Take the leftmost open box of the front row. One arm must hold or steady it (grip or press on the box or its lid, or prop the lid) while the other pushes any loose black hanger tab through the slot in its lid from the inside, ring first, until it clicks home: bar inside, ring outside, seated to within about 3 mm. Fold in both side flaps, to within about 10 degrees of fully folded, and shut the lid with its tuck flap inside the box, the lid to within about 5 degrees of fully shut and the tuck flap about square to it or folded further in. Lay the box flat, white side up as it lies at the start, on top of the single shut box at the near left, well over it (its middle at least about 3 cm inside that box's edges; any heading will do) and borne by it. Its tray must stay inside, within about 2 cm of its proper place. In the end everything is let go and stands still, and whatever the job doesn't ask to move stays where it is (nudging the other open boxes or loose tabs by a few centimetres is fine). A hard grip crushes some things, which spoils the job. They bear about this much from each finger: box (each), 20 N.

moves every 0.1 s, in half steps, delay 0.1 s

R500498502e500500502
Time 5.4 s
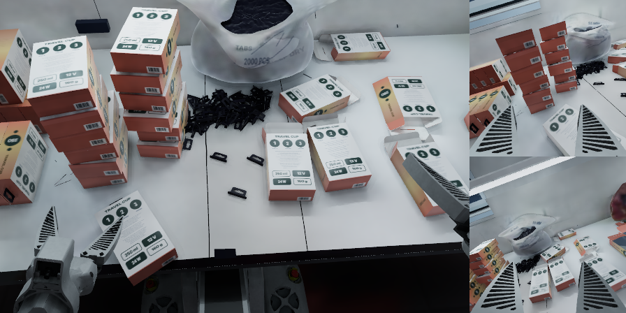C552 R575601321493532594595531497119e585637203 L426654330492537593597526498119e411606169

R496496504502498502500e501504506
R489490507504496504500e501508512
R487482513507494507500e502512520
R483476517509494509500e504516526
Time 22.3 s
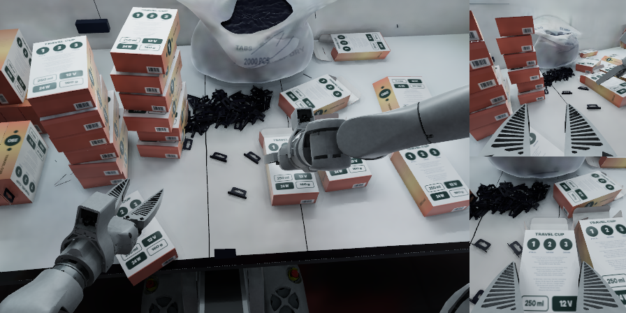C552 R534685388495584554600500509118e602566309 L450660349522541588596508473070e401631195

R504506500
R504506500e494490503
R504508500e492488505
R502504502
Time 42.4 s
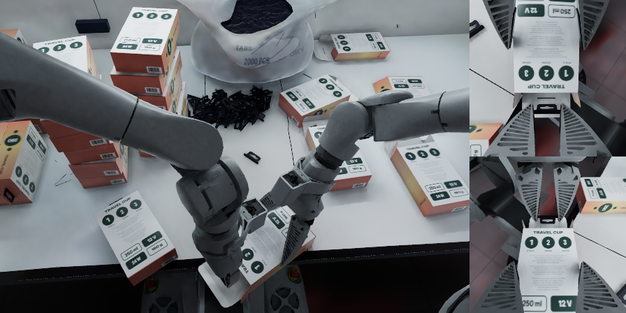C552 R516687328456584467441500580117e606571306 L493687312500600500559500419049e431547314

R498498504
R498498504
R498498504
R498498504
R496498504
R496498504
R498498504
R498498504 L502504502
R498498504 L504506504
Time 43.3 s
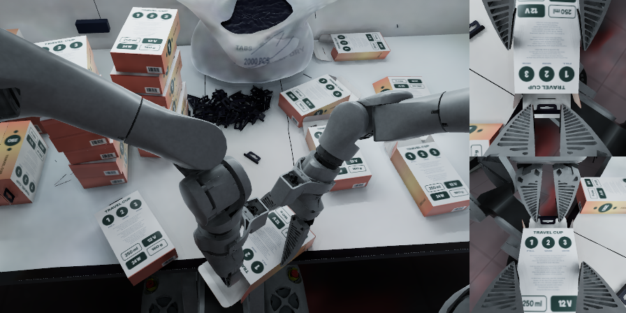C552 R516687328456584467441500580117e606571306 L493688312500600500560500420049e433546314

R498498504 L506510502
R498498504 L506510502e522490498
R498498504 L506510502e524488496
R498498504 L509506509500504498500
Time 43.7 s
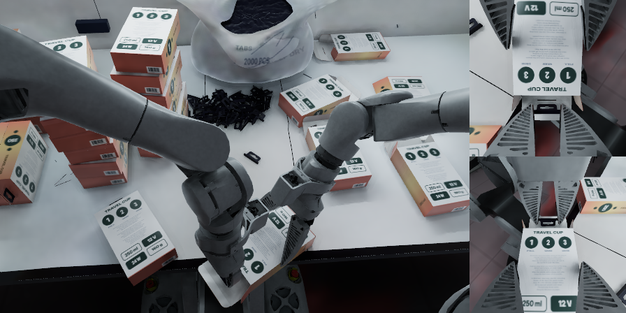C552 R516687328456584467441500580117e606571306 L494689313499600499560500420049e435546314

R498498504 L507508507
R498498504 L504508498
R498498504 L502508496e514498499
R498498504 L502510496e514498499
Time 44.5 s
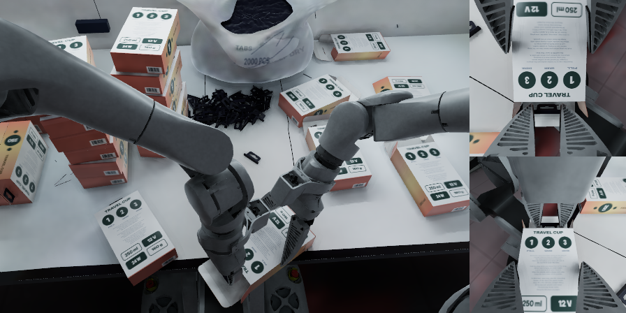C552 R516687328456584467441500580117e606571306 L494692314499600500559500419049e438546314

R496498504 L497510492
R498498504 L495510494
R498498504 L497508494
R498498504 L500508496498502500500
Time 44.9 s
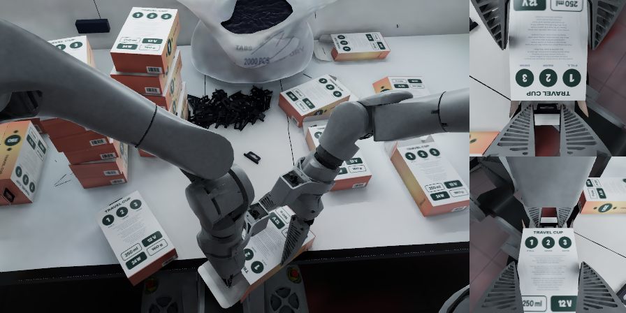C552 R516687328456584467441500580117e606571306 L494694314499600500559501419049e439547314

R498498504 L502508498
R498500504 L502510498
R498500504 L502510498
R498498504 L502510498
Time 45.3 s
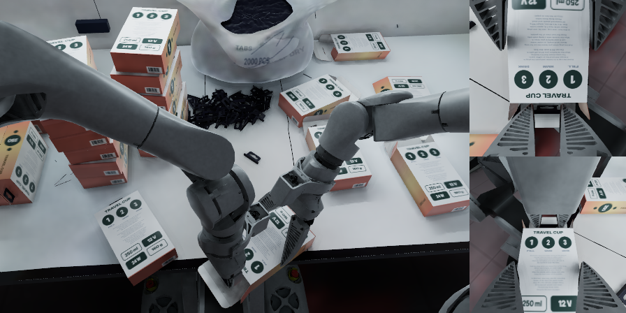C552 R516687328456584467441500580117e606571306 L494695314499600499559500419049e439548315

R498498504 L504512498
R498498504 L504512498
R498498504 L504512498
R498498504 L504510498
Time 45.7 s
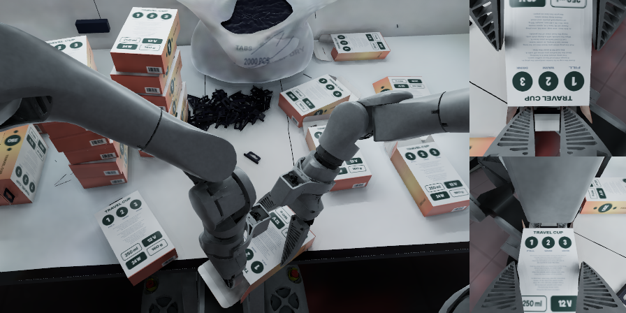C552 R516687328456583467441500580117e606571306 L494697314499600499559500419049e440549315

R498498504 L504506498
R498498504 L502504500
R498498504
R498498504
R498498504
R498498504
R498498504
R498498504
R498498504 L500500500
R498498504
R498498504
R498498504
R498498504 L500500500500500500514
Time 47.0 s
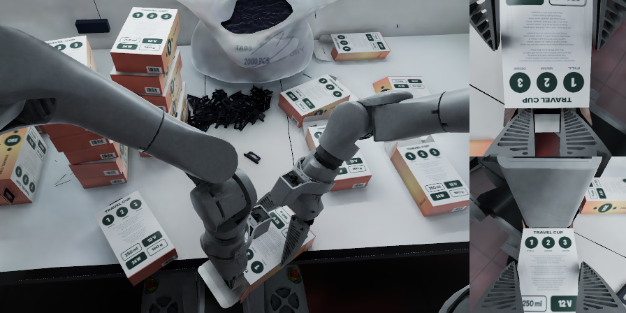C552 R516687328456583467441500580117e606571306 L495698314499600499559500419049e441550315

R498498504 L500500500500500500510
R498498504 L500500500500500500505
R498498504
R498498504
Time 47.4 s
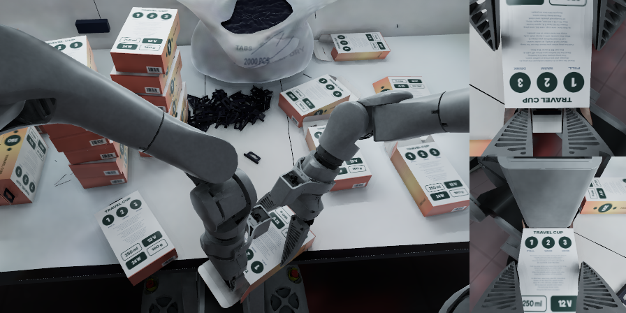C552 R516687328456583467441500580117e606571306 L495698314499600499559500419058e440550315

R498498504
R498498504 L494486496
R498498504 L487474489502500498500
R498498504 L491480493
R498498504 L498490498
R498498504
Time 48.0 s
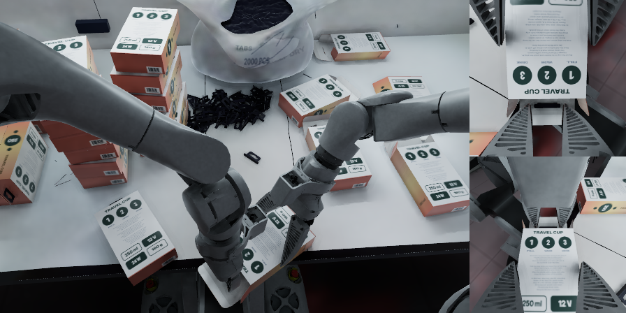C552 R516687328456583467441500580117e606571306 L493695313499600500559500419058e438548315

R498498504
R498498504
R498498504
R498498504
R498498504
R498498504
R498498504 L500500500500500500495
R498498504 L500500500500500500495
R498498504 L500500500500500500492
R498498504 L500500500500500500492
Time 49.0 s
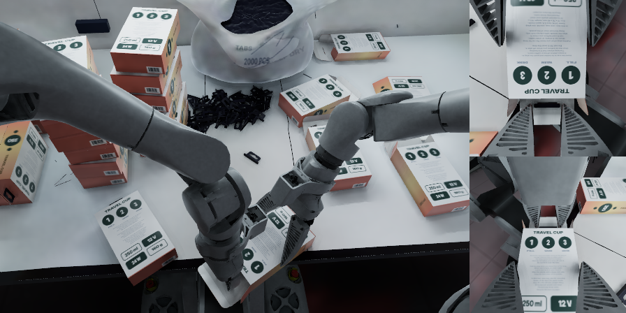C552 R516687328456583467441500580117e606571306 L493694312499600500559500419051e438547314

R498498504 L500500500500500500492
R498498504 L500500500500500500492
R498498504 L500500500500500500494
R498498504
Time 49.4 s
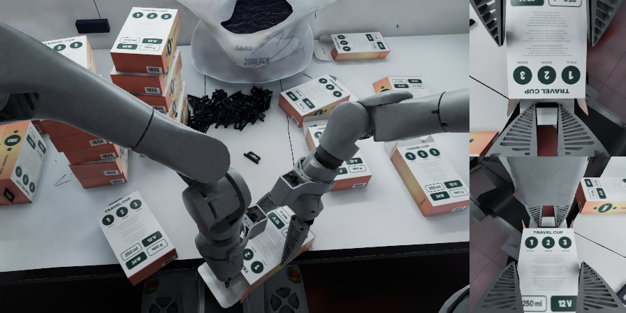C552 R516687328456583467441500580117e606571306 L493694312499600500559500419038e438547314

R498498504
R498498504
R498498504
R498498504 L502504502
R498498504 L504508502
R498498504 L504512502
R498498504 L502512500
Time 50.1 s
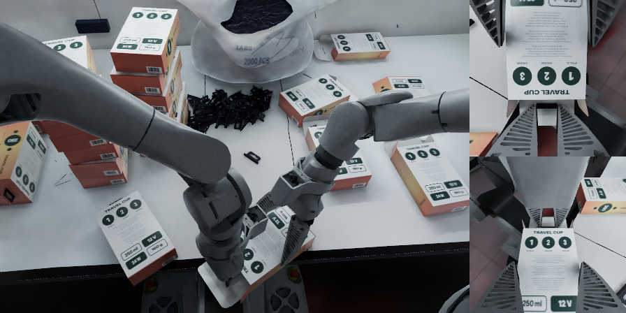C552 R516687328456583467441500580117e606571306 L494695313499600500559500419037e438548315

R498498504 L502512500
R498498504 L502512502
R498498504 L500512504
R498498504 L498512502
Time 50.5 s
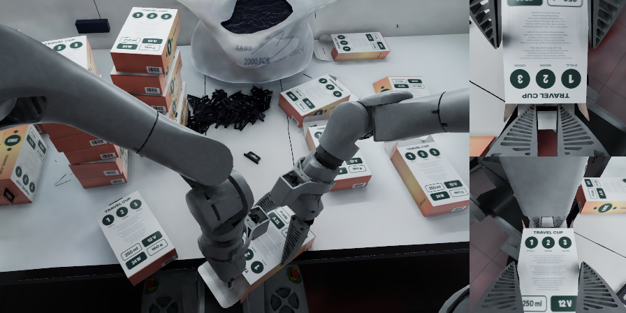C552 R516687328456583467441500580117e606571306 L494696313500600500559500419037e439549315

R498498504 L498510500
R498498504 L500510498
R498498504 L500508498
R498498504 L498506500
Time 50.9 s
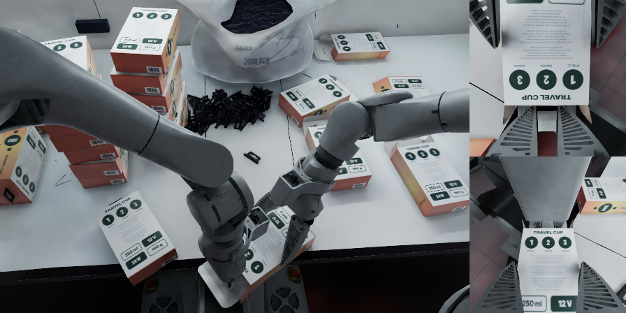C552 R516687328456583467441500580117e606571306 L494698313499600500559500419037e439550315

R498498504 L498504500
R498498504 L498504500
R498498504 L498504500
R498498504 L498504500
R498498504
R498498504
R498498504
R498498504 L500460500505500492540
R498498504 L500416500511500485540
R498498504 L509422513518500477540
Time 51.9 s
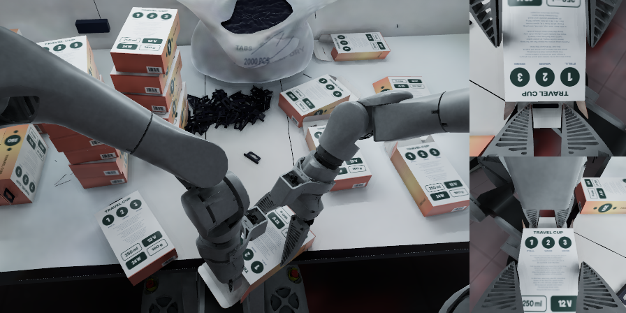C552 R516687328456583467441500580117e606571306 L494693312503600502559500419063e435548314

R498498504 L514448521520500476540
R498498504 L519472516518498473536
R498498504 L521484518518498471519
R498498504 L517498511514498477507
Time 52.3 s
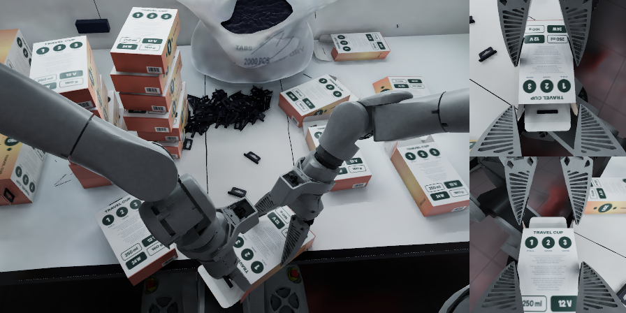C552 R516687328456583467441500580117e606571306 L498684316521597516558501418116e419543310

R498498504 L516508505509498483500
R498498504 L512518503505498492500
R498498504 L508526501
R498498504 L494524496
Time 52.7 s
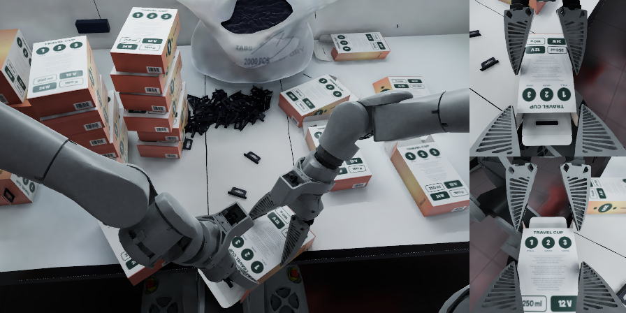C552 R516687328456583467441500580117e606571306 L501686318530593522559500419119e412549309

R498498504 L485520489
R498498504 L485514487
R498498504 L491506491
R498498504 L493506493
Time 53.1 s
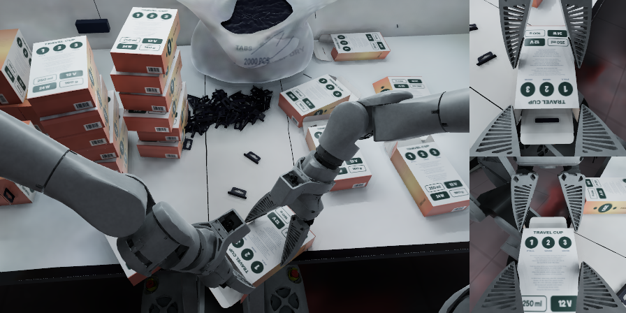C552 R516687328456583467441500580117e606571306 L499689317530593522559500419119e411552310

R498498504 L492508495
R498498504 L493508493
R498498504 L493508493e504496500
R498498504 L493508493e504494500
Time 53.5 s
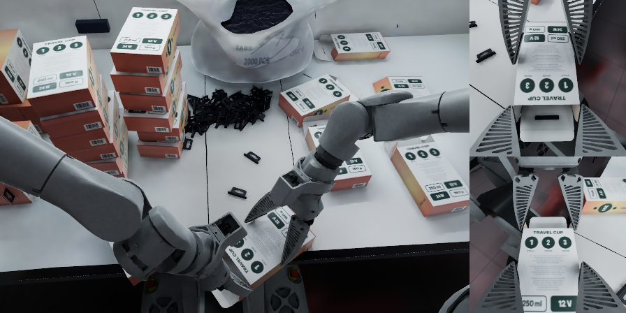C552 R516687328456583467441500580117e606571306 L497691316530593522559500419119e410553310

R498498504 L496504496
R498498504 L496504496
R498498504 L498502496
R498498504 L500500496
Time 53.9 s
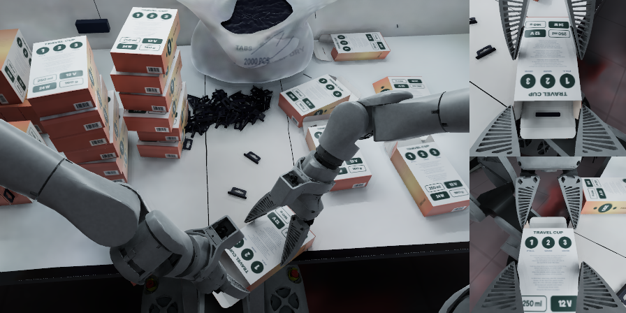C552 R516687328456583467441500580117e606571306 L496692315529593522559501419119e411553310

R498498504 L502500496
R498498504
R498498504
R498498504
R498498504
R498498504
R498498504
R498498504 L500500500500500500495
R498498504 L500500500500500500495
R498498504 L500500500500500500492
R498498504 L500500500500500500492
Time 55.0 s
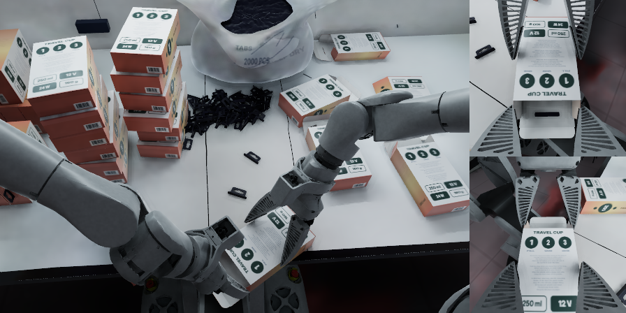C552 R516687328456583467441500580117e606571306 L496692315530593522559500419113e411553310

R498498504 L500500500500500500492
R498498504 L500500500500500500492
R498498504 L500500500500500500492
R498498504 L500500500500500500492
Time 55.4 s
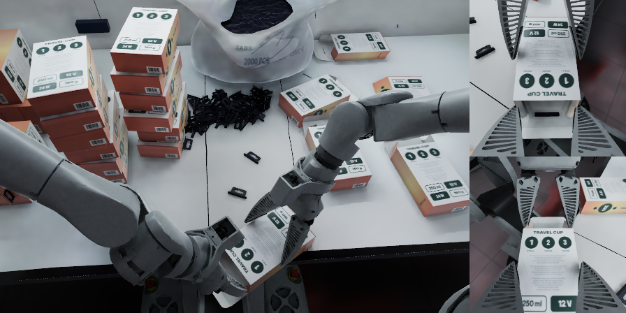C552 R516687328456583467441500580117e606571306 L496692315530593522559500419099e411553310

R498498504 L500500500500500500492
R498498504 L500500500500500500492
R498498504 L500500500500500500492
R498498504 L500500500500500500492
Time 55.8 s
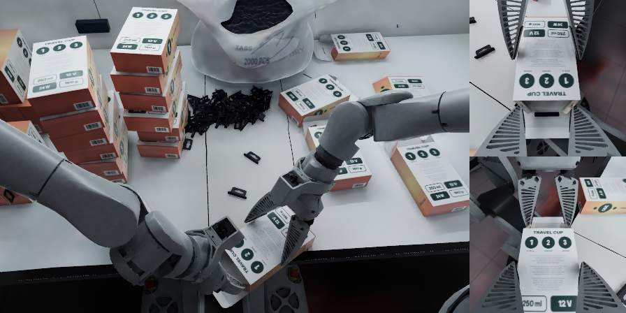C552 R516687328456583467440500580117e606571306 L496692315530593522559500419086e411553310

R498498504 L500500500500500500492
R498498504 L500500500500500500492
R498498504 L500500500500500500492
R498498504 L500500500500500500492
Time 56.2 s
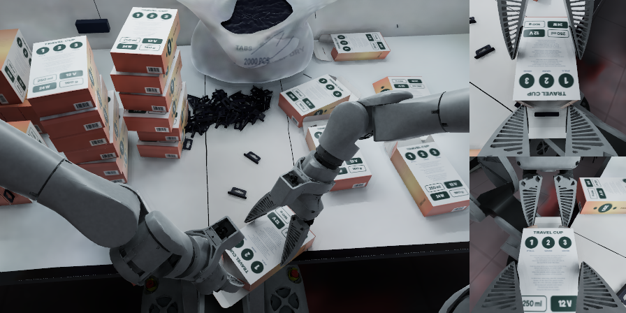C552 R516687328456583467440500580117e606571306 L496692315530593522559500419072e411553310

R498498504 L500500500500500500492
R498498504 L500500500500500500493
R498498504
R498498504
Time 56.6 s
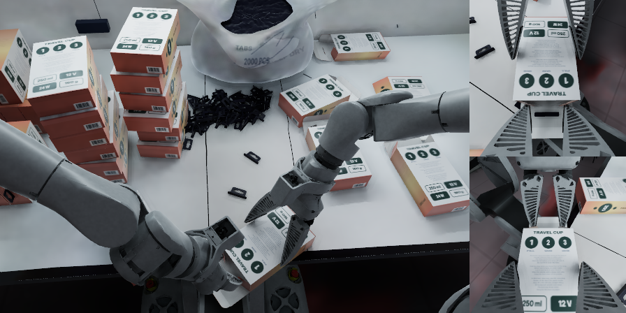C552 R516687328456583467440500580117e606571306 L496692315530593522559500419060e411553310

R498498504
R498498504
R498498504
R498498504
R498498504
R498498504
R498498504 L479500486495500508500
R498498504 L458500470489500513500
R498498504 L449500468491500515500
R498498504 L449504468493500513500
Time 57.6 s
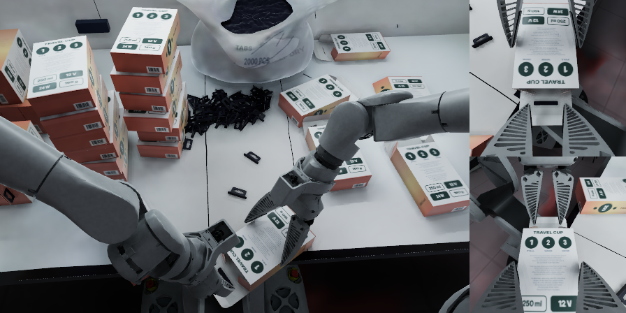C552 R516687328456583467440500580117e606571306 L491692310524595517559499419060e411551309

R498498504 L450516470495500512500
R498498504 L454524472495500508500
R498498504 L473536484
R498498504 L492546495
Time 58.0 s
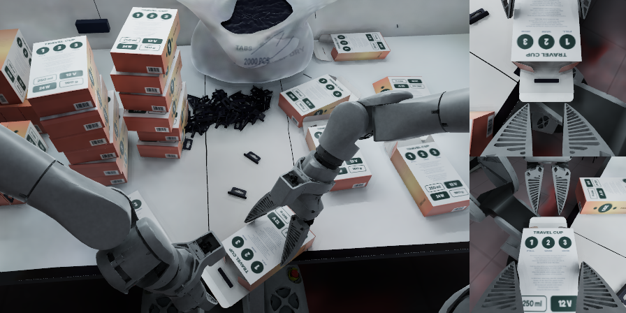C552 R516687328456583467440500580117e606571306 L483696304518597513559500419060e410551309

R498498504 L498532500
R498498504 L504508504
R498498504 L511496515
R498498504 L515486517
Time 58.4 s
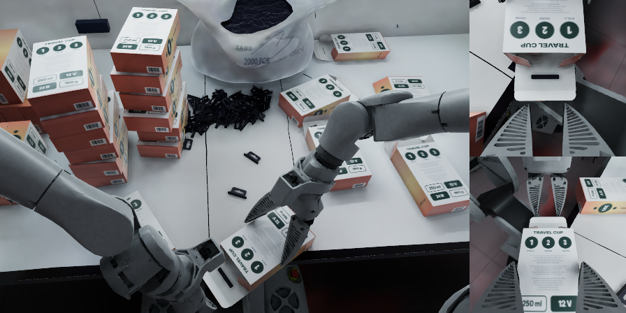C552 R516687328456583467440500580117e606571306 L483701304518598513559500419060e411555311

R498498504 L515478515e522470500
R498498504 L513478515e522468498
R498498504 L514478519
R498498504 L513486517
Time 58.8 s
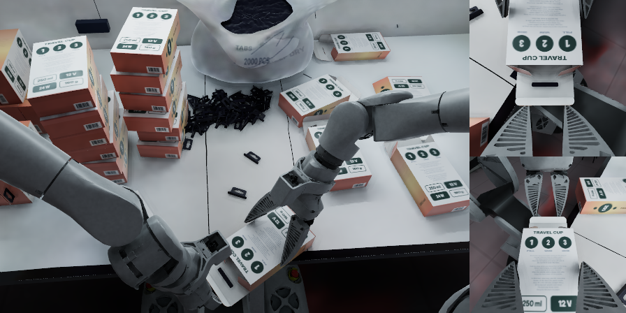C552 R516687328456583467440500580117e606571306 L486697306518598512559500419060e415551311

R498498504 L509494513
R498498504 L507498511
R498498504 L507498509
R498498504 L507498509
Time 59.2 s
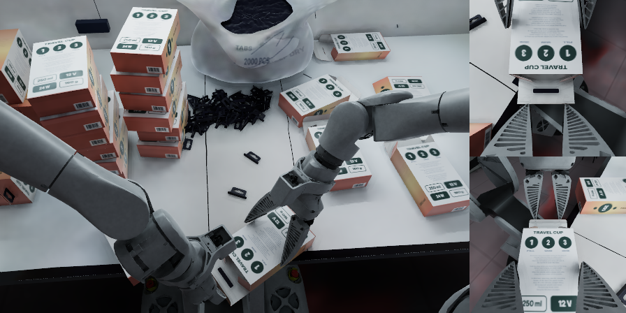C552 R516687328456583467440500580117e606571306 L488696308518598513559500419060e416550311

R498498504 L504500504
R498498504 Le510492501
R498498504 Le508492501
R498498504 L500498506
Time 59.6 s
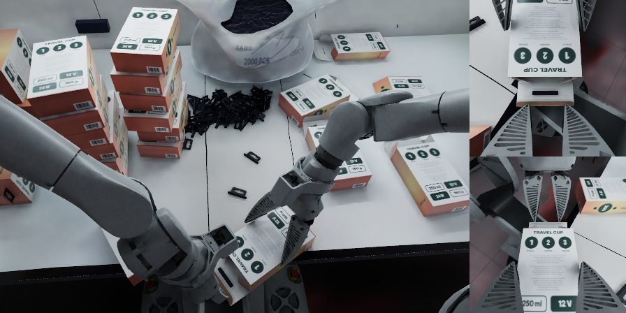C552 R516687328456583467440500580117e606571306 L489696308518598513559500419060e418549311

R498498504 L500498504
R498498504 L500500504
R498498504
R498498504
R498498504
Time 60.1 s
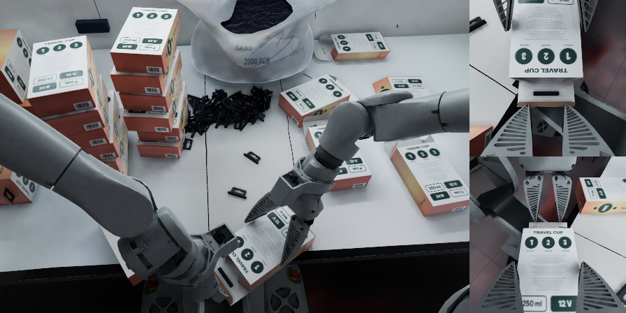C552 R516687328456583467440500580117e606571306 L488696309518598513559500419060e418549311

R498498504
R498498504
R498498504 L487504491498500504500
R498498504 L475510482493500509500
R498498504 L481526486504500496500
R498498504 L494538500516502481500
R498498504 L507522493507498485500
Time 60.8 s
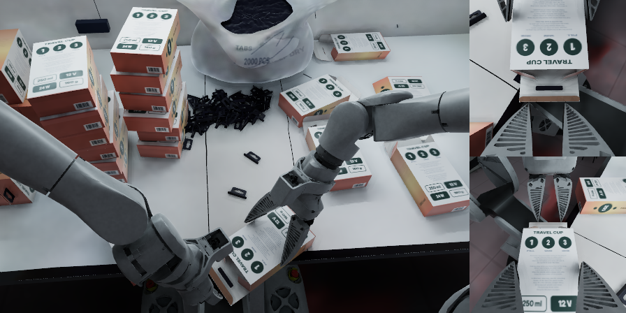C552 R516687328456583467440500580117e606571306 L485700308519597516558502419060e417551312

R498498504 L516500499500496494500
R498498504 L515482507
R498498504 L507476507
R498498504 L507470509
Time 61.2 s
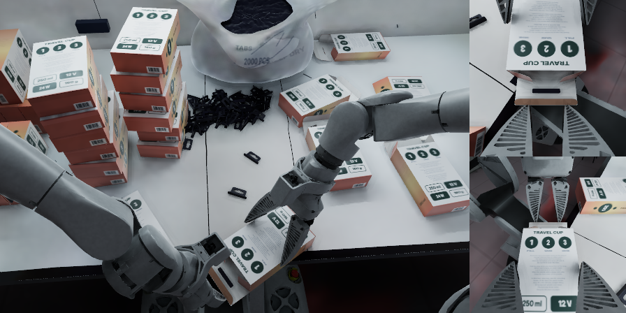C552 R516687328456583467440500580117e606571306 L488699308523596517560500420060e413554311

R498498504 L509468509
R498498504 L515470511
R498498504 L517470511
R498498504 L521476514
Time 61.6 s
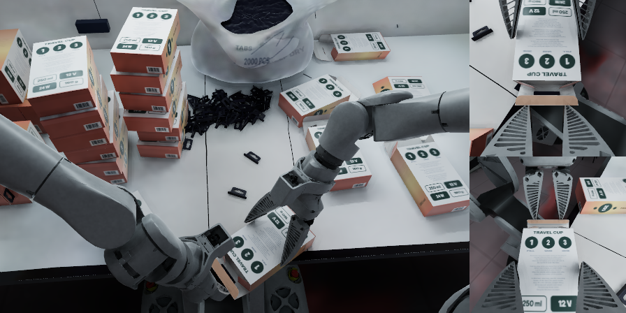C552 R516687328456583467440500580117e606571306 L490693310523596517560500420060e414549310

R498498504 L522480520
R498498504 L522486520
R498498504 L523490518
R498498504 L521496514
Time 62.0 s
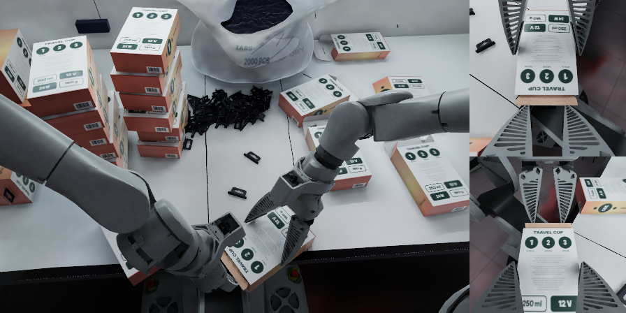C552 R516687328456583467440500580117e606571306 L495690313524596518560500420060e417546310

R498498504 L517498513
R498498504 L510502505
R498498504
R498498504 L485494487
